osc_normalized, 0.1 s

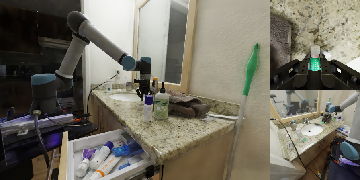R 424 465 23, 0 0 -100, -98 -19 0, 18. Camera 846 -189 217, -61 78 -15, 79 62 4

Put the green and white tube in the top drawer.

[0.002, -0.015, 0.097, 0.000, 0.000, 0.000, 0.99]
